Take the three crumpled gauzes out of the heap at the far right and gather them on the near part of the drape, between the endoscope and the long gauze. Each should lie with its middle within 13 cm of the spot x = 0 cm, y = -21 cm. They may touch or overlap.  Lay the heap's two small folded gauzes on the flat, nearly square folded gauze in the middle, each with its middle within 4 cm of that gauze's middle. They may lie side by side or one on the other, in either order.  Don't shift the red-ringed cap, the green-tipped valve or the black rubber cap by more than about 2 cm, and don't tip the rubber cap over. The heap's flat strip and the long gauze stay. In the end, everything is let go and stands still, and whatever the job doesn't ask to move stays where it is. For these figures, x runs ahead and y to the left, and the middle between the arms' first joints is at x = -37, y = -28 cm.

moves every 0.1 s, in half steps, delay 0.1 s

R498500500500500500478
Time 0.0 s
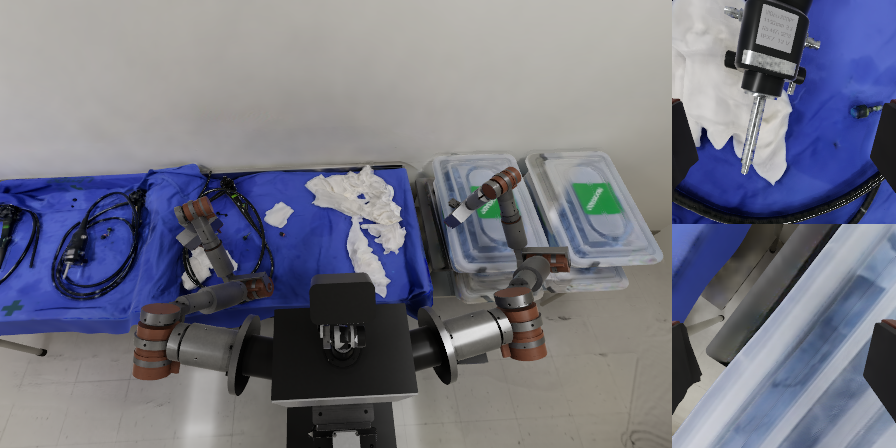C561 R613778414497596527573484566072e660761362 L385795400495597524571487569072e423780344

R496500500500500500478 L508504498
R496498500500500500492e520478501 L508504500
R496498502e528470501 L504502500
hold
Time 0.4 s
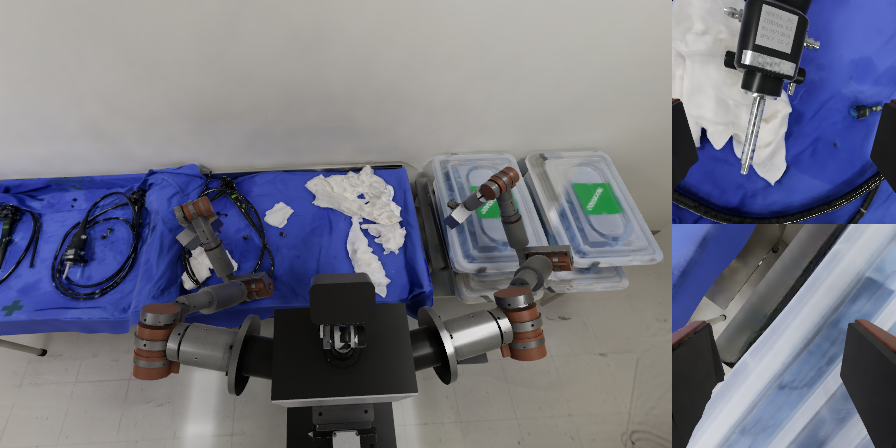C561 R613778413497597526573484567051e662760362 L385794401495597524571487569072e423780344

L504502498
hold
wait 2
R494500502e498498502
R478504505500502504500e496496506
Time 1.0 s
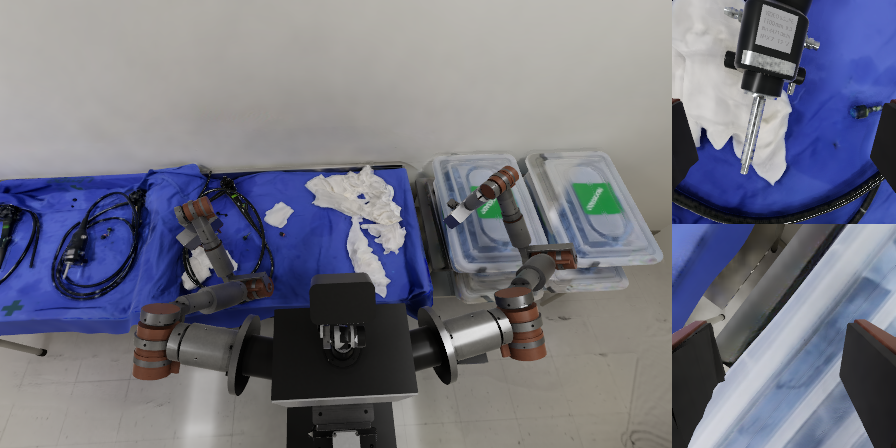C561 R612778413497597526573484567051e663758362 L385794401495597524571487569072e423780344

R458510508498504510500e494492510
R441514511495504512500e489488516
R427518513493504514500e485482521
R417520510491508516500e483478523
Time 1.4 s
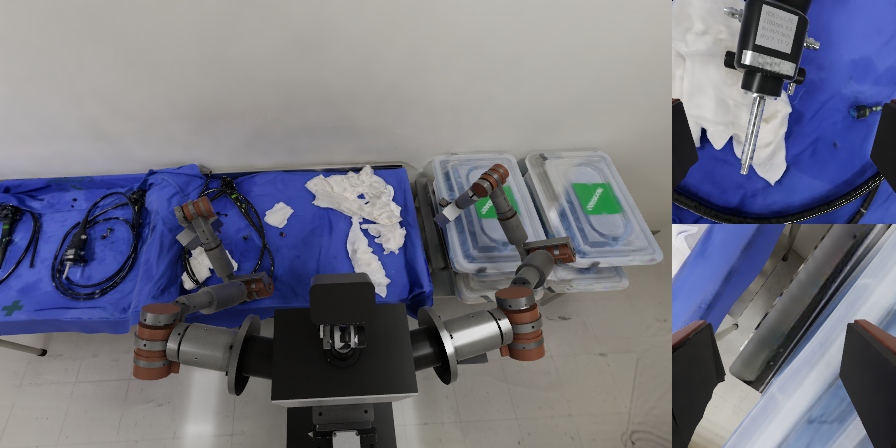C561 R600781416489597523577493564051e661755365 L385794401495597524571487569072e423780344

R412524506489510516500e483474527
R412528504489512516500e483468527
R414534500487516513500e485464529
R424536499488518509500e483462529
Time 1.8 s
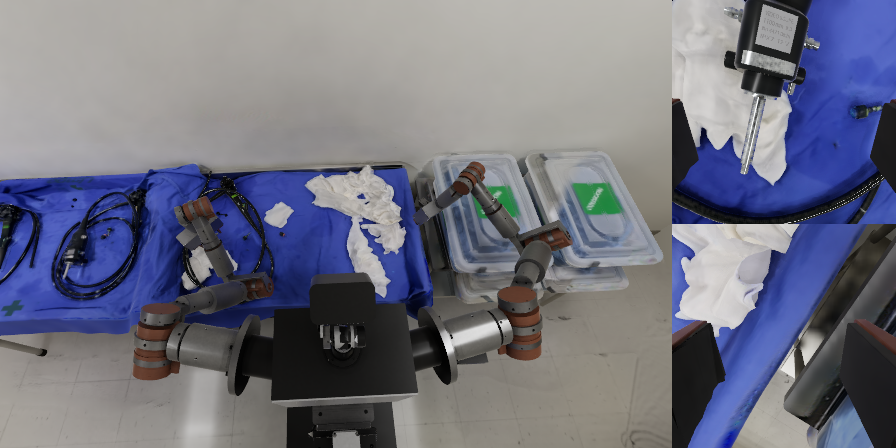C561 R581788417480596517583508555051e657749371 L385794401495597524571487569072e423780344

R434536499488520507500e485460527
R446538500488522507500e487458525
R462540502490522504500e491458522
R474538505492522502500e491460520
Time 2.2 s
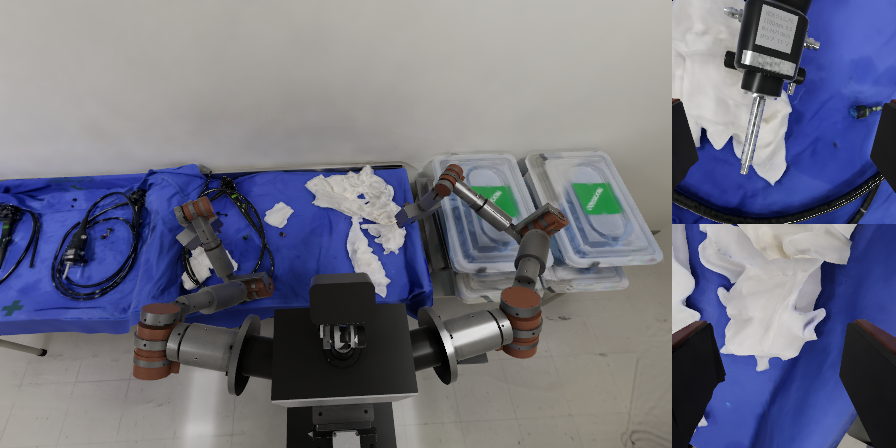C561 R569797417477597512591517539051e655741376 L385794401495597524571487569072e423780344

R484528509496520502500e493464516
R492526508496516500500e495470514
R498518506496512498500e496478510
R500510504498508500500e498486506
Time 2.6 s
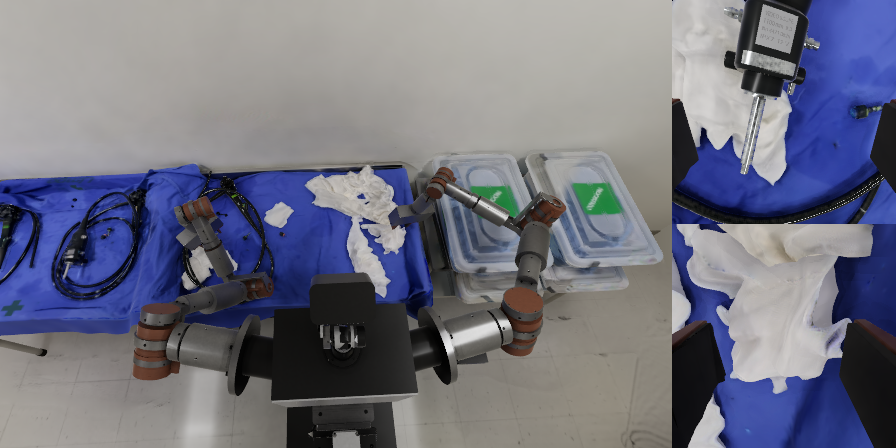C561 R566803418478597511595519526051e654735379 L385794401495597524571487569072e423780344

R500504502e500494502
hold
hold
hold
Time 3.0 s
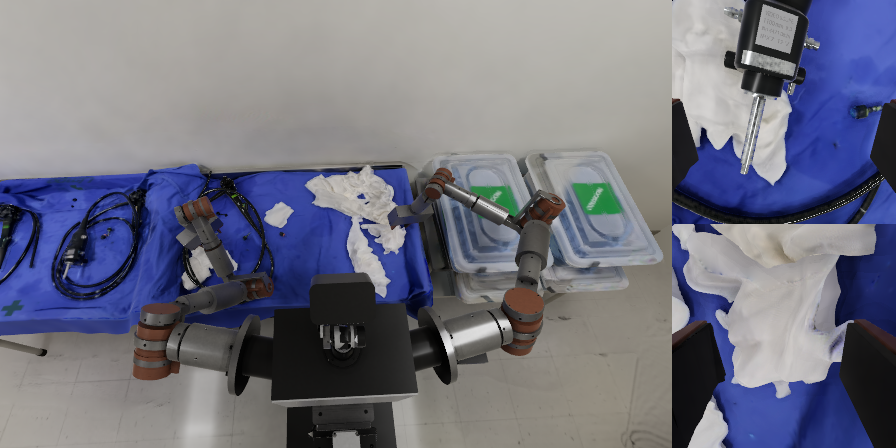C561 R566803418477597511595519525051e653735379 L385794401495597524571487569072e423780344

hold
R500520504500498500500e496508498
R502560508500496500500e494526494
R504570504500496498500e494532492
R504536498e496516496
R500508498
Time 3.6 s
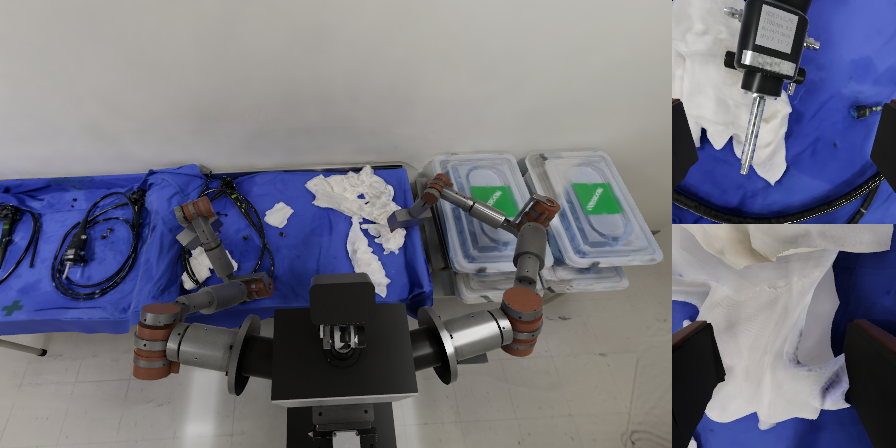C561 R567813419478597511595518527051e652738378 L385794401495597524571487569072e423780344

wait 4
R500502498
R500504498
R500504500
R500504500
R500506500
R500506500
R502506500
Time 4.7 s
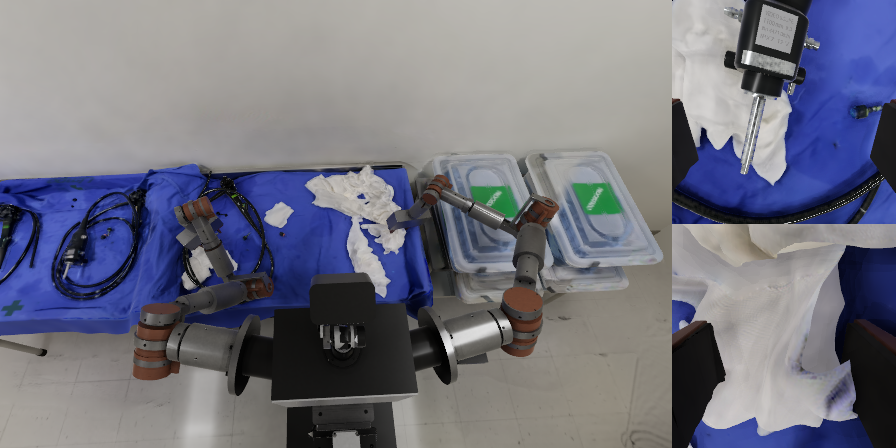C561 R566814420478597511594519527051e652739378 L385794401495597524571487569072e423780344

R500506498
R498504498
R498504498
R498506498
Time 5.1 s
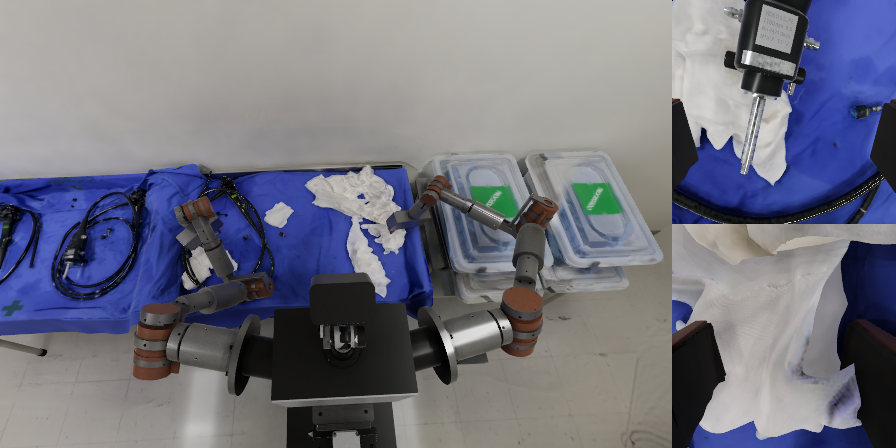C561 R566815419478597511594519527051e652739378 L385794401495597524571487569072e423780344

R498504500
R498504500
R498506498
R498506498
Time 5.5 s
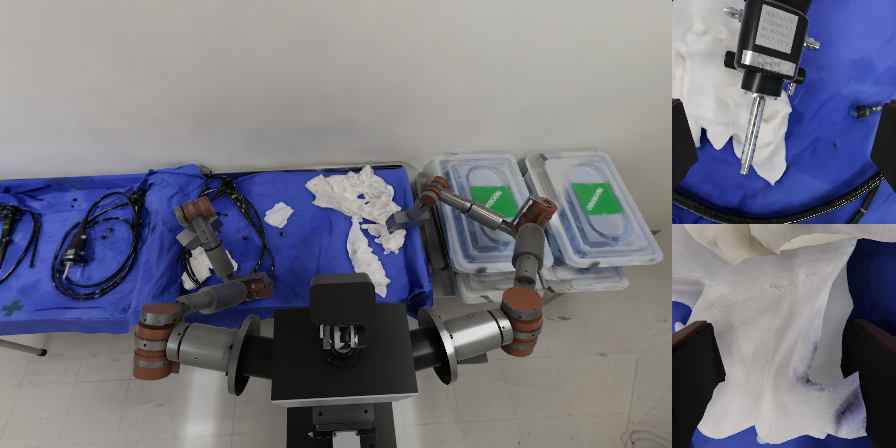C561 R565816419478597511594519527051e652739378 L385794401495597524571487569072e423780344

R498504498
hold
R498504500
R498504500
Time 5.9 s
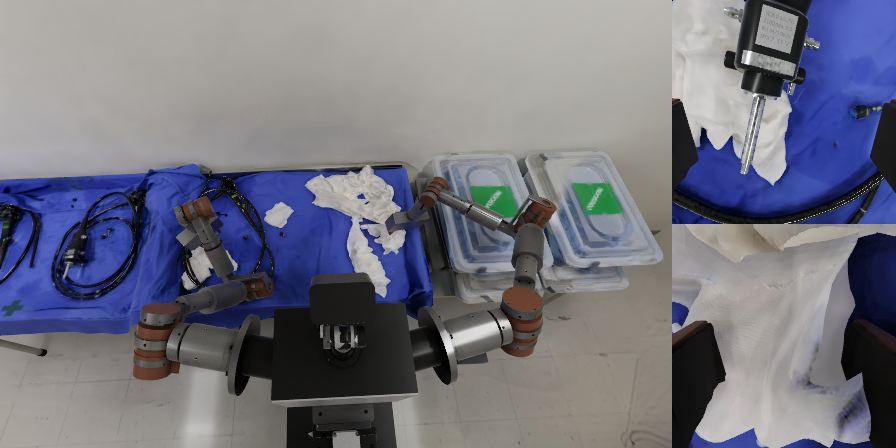C561 R565816419478597511594519527051e651740378 L385794401495597524571487569072e423780344

R498504498
R498506498
R498506498
R498506500
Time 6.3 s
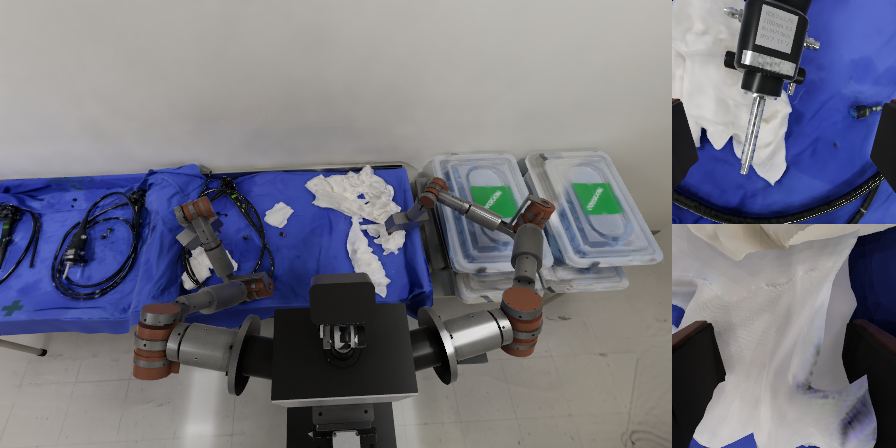C561 R565817419478597511594519527051e651740378 L385794401495597524571487569072e423780344

R498506500
R498504498
R498504498
R500504498
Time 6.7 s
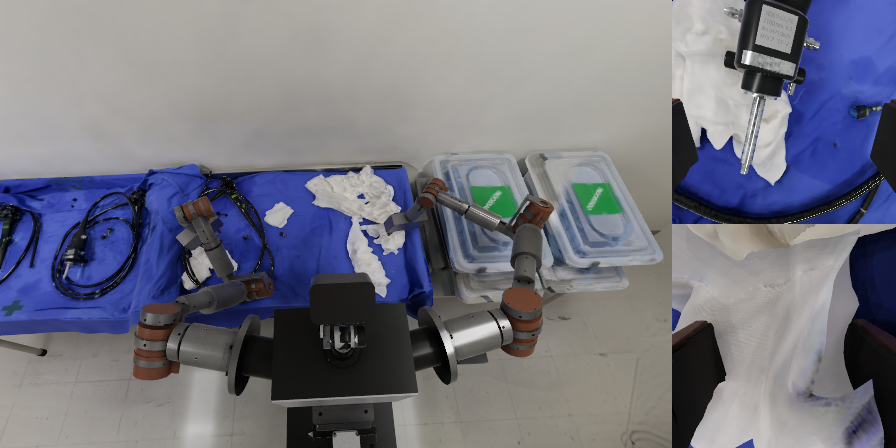C561 R564818419478597511594519527051e650741378 L385794401495597524571487569072e423780344

R500504498
R498504498
R498506500
R498506500
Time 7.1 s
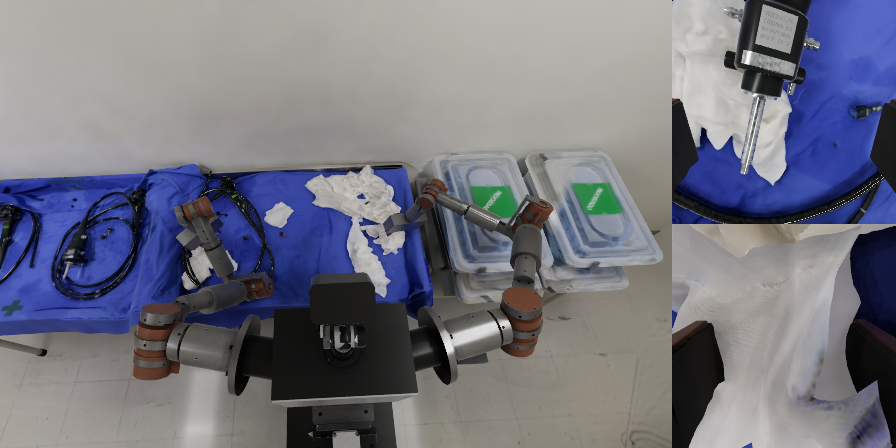C561 R564819419477597511594519527051e650741378 L385794401495597524571487569072e423780344

R498504498
R498504498
R498506498
R498506498
